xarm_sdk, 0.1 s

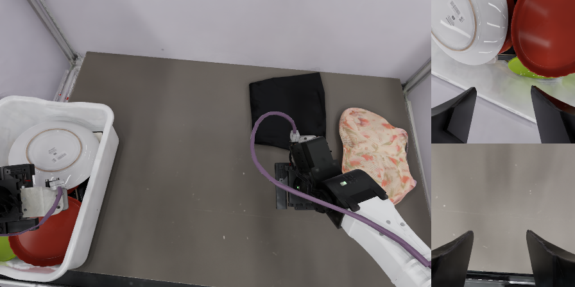R 299 -173 110, 35 3 -94, 12 -99 1, 69. L 215 435 206, 37 9 -93, -90 -22 -38, 72. Camera 124 4 770, 41 4 -91, 10 -99 1
right.set_servo_cartesian([299.5, -173.4, 109.8, 179.4, -20.3, 6.8])
right.set_gripper_position(656)
left.set_servo_cartesian([214.6, 434.9, 206.2, -157.8, 0.2, -76.5])
left.set_gripper_position(681)

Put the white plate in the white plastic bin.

right.set_servo_cartesian([299.5, -173.4, 109.8, 179.5, -20.3, 6.8])
right.set_gripper_position(651)
left.set_servo_cartesian([211.2, 433.7, 205.0, -158.2, 0.0, -76.1])
left.set_gripper_position(688)
